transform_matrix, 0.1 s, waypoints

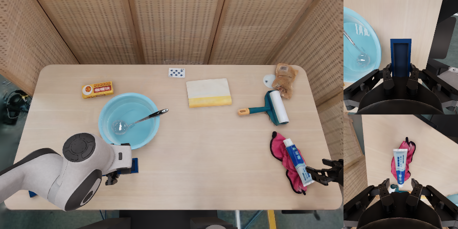R 264 -625 136, 43 15 -89, -34 94 0, 66. L 289 117 128, 0 0 -100, -100 -6 0, 50. Camera 177 -84 899, 38 -2 -93, -4 -100 0
right matrix: -0.838 -0.337 0.429 0.264 -0.300 0.942 0.154 -0.625 -0.455 0.000 -0.890 0.136; gripper: 0.066
left matrix: 0.059 -0.998 0.003 0.289 -0.998 -0.059 0.004 0.117 -0.004 -0.003 -1.000 0.128; gripper: 0.050

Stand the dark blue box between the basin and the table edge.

right matrix: -0.839 -0.331 0.432 0.264 -0.293 0.944 0.154 -0.624 -0.459 0.002 -0.889 0.136
left matrix: 0.015 -1.000 0.002 0.263 -1.000 -0.015 -0.001 0.093 0.001 -0.002 -1.000 0.050; gripper: 0.010
